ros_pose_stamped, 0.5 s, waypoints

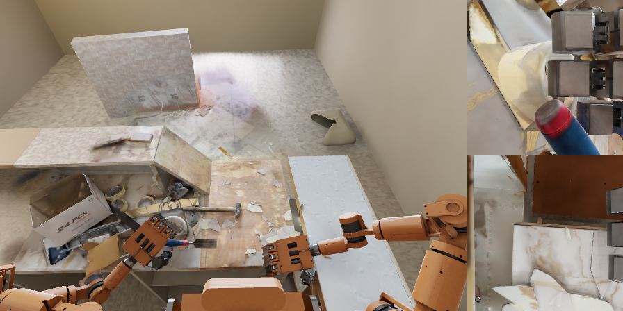R 233 -229 68, -1 -52 -85, -77 -53 34, 81, tips -130 -42 141, -185 -135 129, -162 -164 124, -135 -188 112. L 354 309 105, 20 4 -98, 97 13 20, 13, tips -136 64 125, -132 103 117, -85 106 114, -60 128 102. Camera -61 13 1129, 67 0 -74, -1 -100 -2
right_pose: {position: {x: 0.2333, y: -0.2291, z: 0.0681}, orientation: {x: 0.869, y: -0.414, z: 0.112, w: 0.248}}
right_gripper: {position: 0.0809}
right_thumb: {thumb_x: -0.1303, thumb_y: -0.0415, thumb_z: 0.1406}
right_index: {index_x: -0.1851, index_y: -0.1348, index_z: 0.1294}
right_middle: {middle_x: -0.1620, middle_y: -0.1639, middle_z: 0.1236}
right_ring: {ring_x: -0.1348, ring_y: -0.1881, ring_z: 0.1115}
left_pose: {position: {x: 0.3541, y: 0.3093, z: 0.1048}, orientation: {x: 0.655, y: 0.749, z: 0.081, w: 0.062}}
left_gripper: {position: 0.0132}
left_thumb: {thumb_x: -0.1361, thumb_y: 0.0635, thumb_z: 0.1247}
left_index: {index_x: -0.1319, index_y: 0.1026, index_z: 0.1166}
left_middle: {middle_x: -0.0846, middle_y: 0.1058, middle_z: 0.1140}
left_ring: {ring_x: -0.0604, ring_y: 0.1282, ring_z: 0.1017}

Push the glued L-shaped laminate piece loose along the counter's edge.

right_pose: {position: {x: 0.2313, y: -0.2302, z: 0.0527}, orientation: {x: 0.868, y: -0.414, z: 0.111, w: 0.249}}
right_gripper: {position: 0.0799}
right_thumb: {thumb_x: -0.1307, thumb_y: -0.0413, thumb_z: 0.1406}
right_index: {index_x: -0.1849, index_y: -0.1347, index_z: 0.1295}
right_middle: {middle_x: -0.1620, middle_y: -0.1639, middle_z: 0.1234}
right_ring: {ring_x: -0.1349, ring_y: -0.1880, ring_z: 0.1113}
left_pose: {position: {x: 0.3543, y: 0.3093, z: 0.1048}, orientation: {x: 0.655, y: 0.749, z: 0.081, w: 0.062}}
left_gripper: {position: 0.0120}
left_thumb: {thumb_x: -0.1358, thumb_y: 0.0632, thumb_z: 0.1251}
left_index: {index_x: -0.1317, index_y: 0.1026, index_z: 0.1175}
left_middle: {middle_x: -0.0844, middle_y: 0.1058, middle_z: 0.1148}
left_ring: {ring_x: -0.0604, ring_y: 0.1282, ring_z: 0.1016}
